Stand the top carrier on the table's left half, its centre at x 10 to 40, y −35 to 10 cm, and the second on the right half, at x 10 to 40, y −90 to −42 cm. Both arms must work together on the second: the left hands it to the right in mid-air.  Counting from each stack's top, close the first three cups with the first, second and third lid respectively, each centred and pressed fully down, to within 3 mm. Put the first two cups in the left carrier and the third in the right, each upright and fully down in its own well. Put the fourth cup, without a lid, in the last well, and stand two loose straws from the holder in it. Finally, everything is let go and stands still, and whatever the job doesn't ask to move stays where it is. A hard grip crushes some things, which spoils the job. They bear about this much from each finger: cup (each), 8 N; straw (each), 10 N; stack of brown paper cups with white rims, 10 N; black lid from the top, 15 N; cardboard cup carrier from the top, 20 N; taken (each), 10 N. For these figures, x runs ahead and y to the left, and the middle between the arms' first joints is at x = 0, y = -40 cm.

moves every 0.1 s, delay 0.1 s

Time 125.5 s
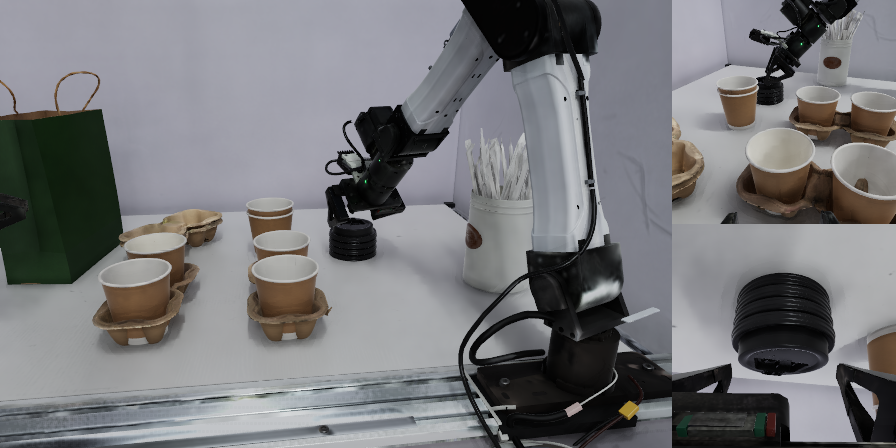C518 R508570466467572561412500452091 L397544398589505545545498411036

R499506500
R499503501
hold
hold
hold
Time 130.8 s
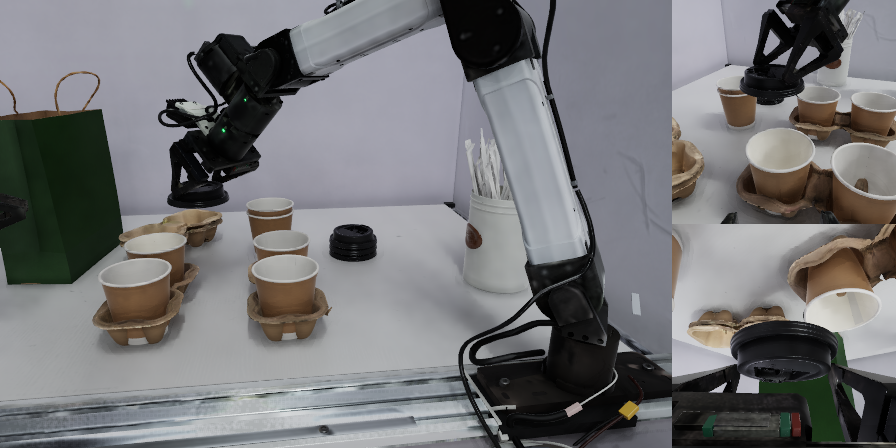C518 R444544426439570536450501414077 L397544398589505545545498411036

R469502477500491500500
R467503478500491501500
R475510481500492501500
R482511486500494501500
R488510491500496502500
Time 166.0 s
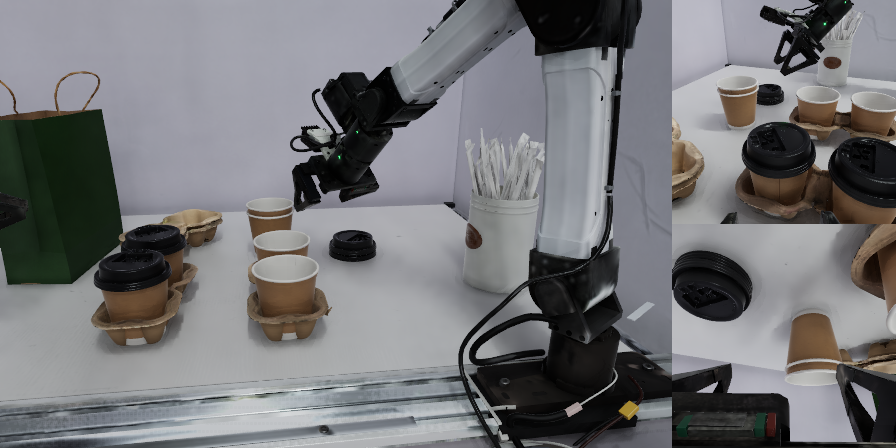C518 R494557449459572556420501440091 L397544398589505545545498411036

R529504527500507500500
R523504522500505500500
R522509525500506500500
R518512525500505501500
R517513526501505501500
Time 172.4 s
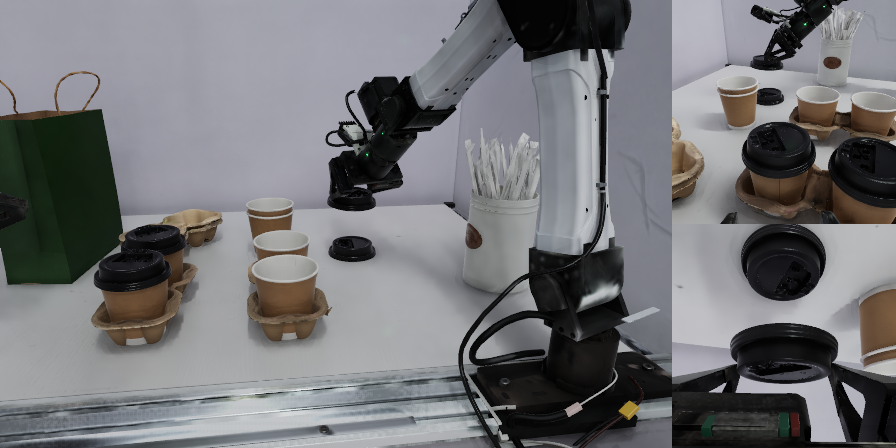C518 R507555465464567565413500452077 L397544398589505545545498411036

R476482465499489499500
R473487458499487499500
R479491466500490499500
R481495464500490499500
R481497464500489499500
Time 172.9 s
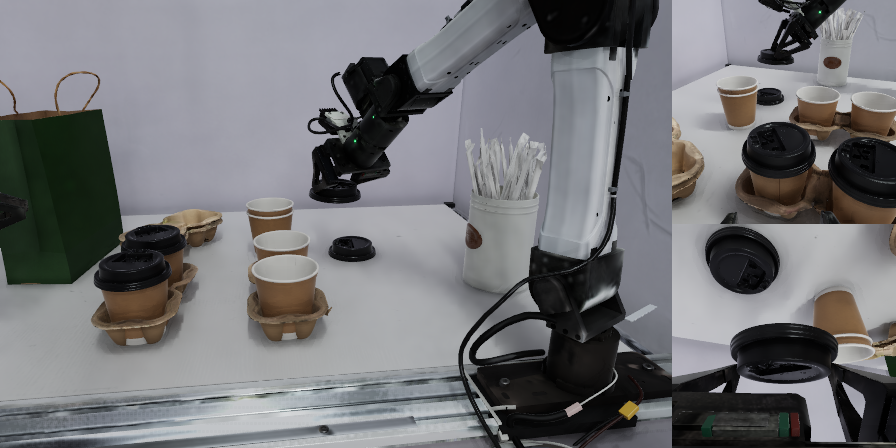C518 R499550454458568560418500443077 L397544398589505545545498411036

R477498457499487499500
R480495465500489499500
R480494465500489499500
R480496464500489499500
R477498457500487499500
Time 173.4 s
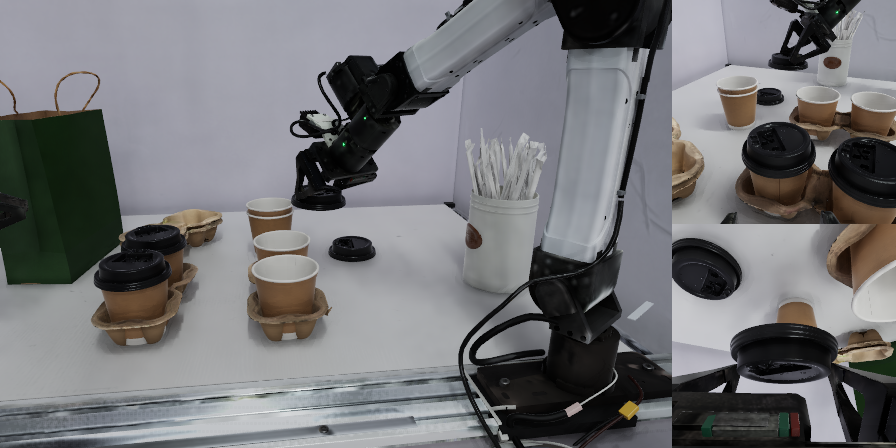C518 R492550442451569554425500433077 L397544398589505545545498411036

R481498464500489499500
R482497466500489499500
R484498469500490499500
R484499468500490499500
R485500469500491499500
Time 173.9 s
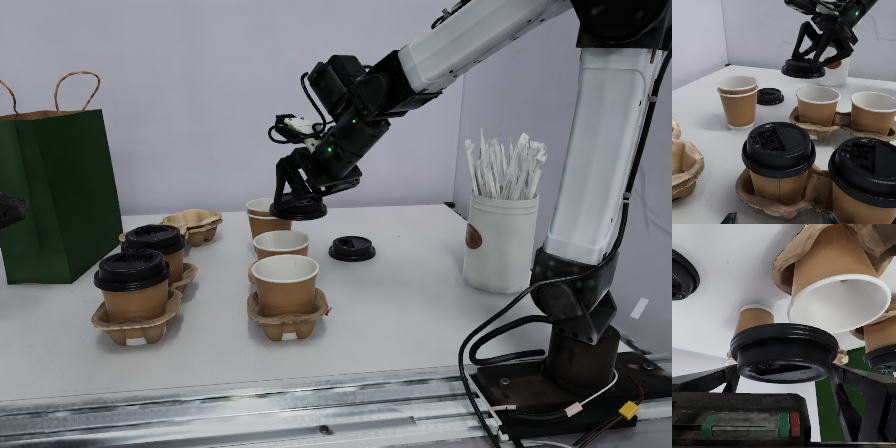C518 R484551429445569547435500424077 L397544398589505545545498411036

R490498479500494499500
R494502485500496500500
R497505490
R498507491501497500500
R495504492502497501500
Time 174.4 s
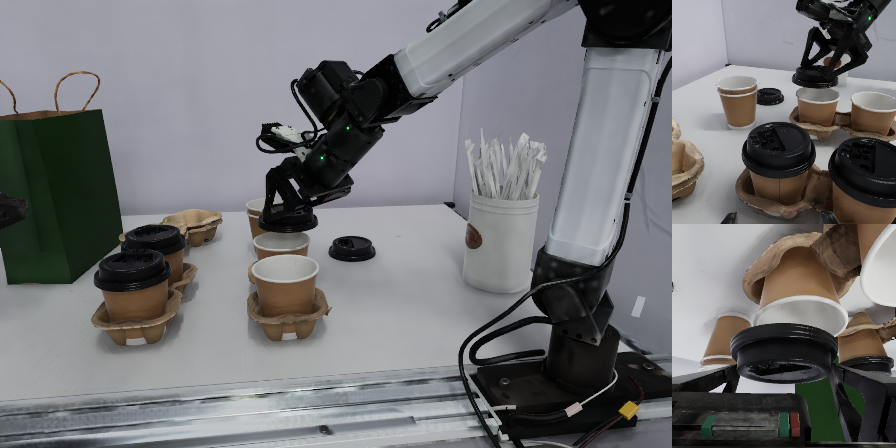C518 R481553422444571542440500420077 L397544398589505545545498411036

R493501494502497502500
R492501495502498502500
R492502495502498502500
R493503495502498502500
R494502497
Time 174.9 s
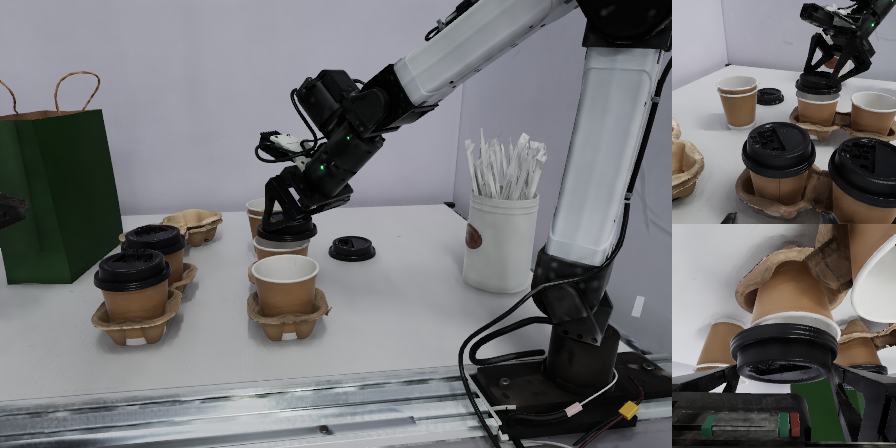C518 R481556421443571541441500419077 L397544398589505545545498411036

R495500498
R494498499
R495499499
R495499499
R495500498
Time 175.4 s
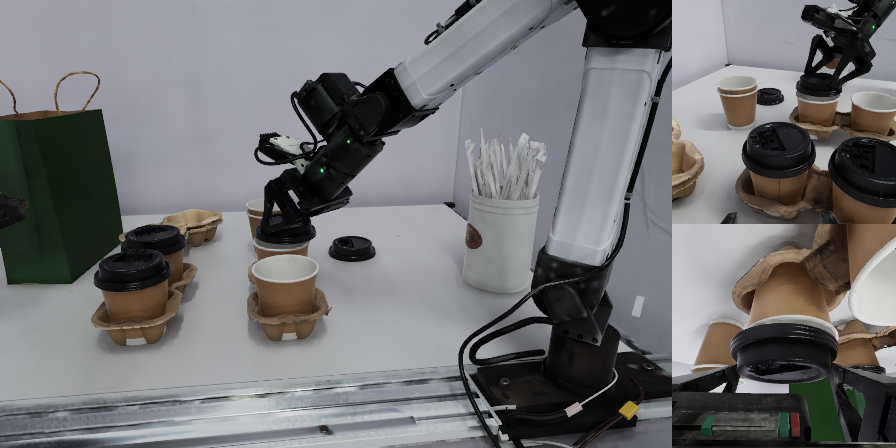C518 R480556420442570541442500419077 L397544398589505545545498411036

R496500499
R498501500
R499501501
hold
hold
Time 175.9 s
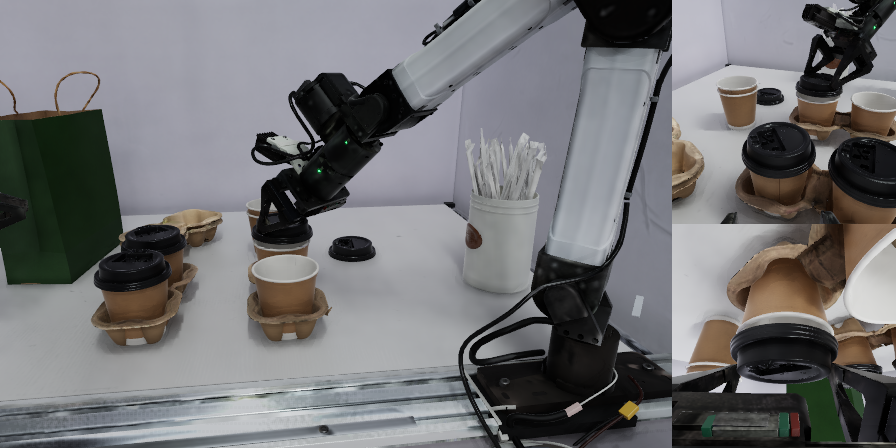C518 R479556420441569541442500418077 L397544398589505545545498411036

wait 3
R499501500500500499500
R499503501
R499506500499500498500
R499506501
R499506500499500498500
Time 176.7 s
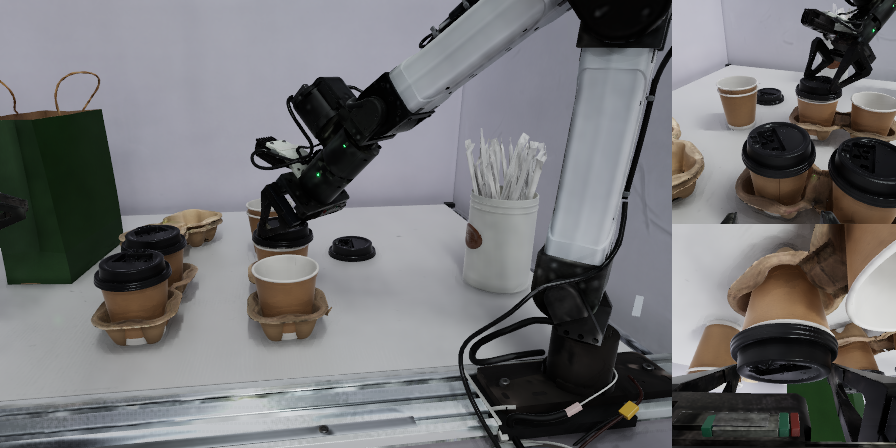C518 R479558420443571541442500419077 L397544398589505545545498411036

R499506500499500498500
R500506500
R501507500498500498500
R502509499498500497500
R503510499497500497500
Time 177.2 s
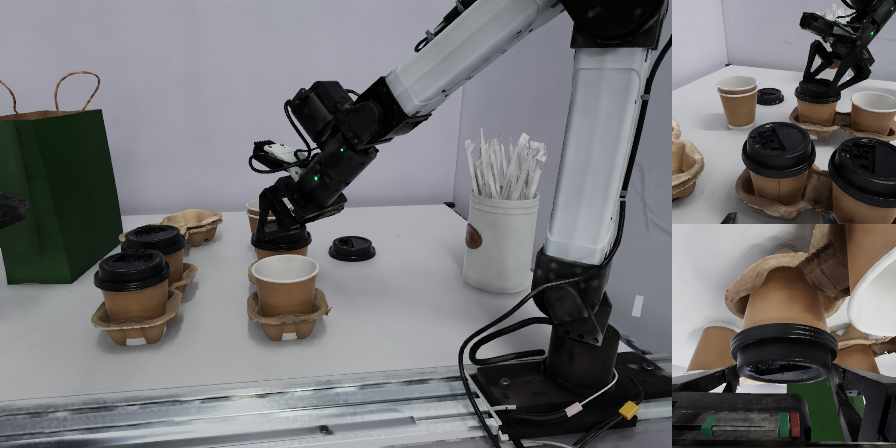C518 R479559420443571541442500418077 L397544398589505545545498411036

R503511499497500496500
R504510498497500496500
R504508498497500497500
R504506498498500497500
R504506498498500497500
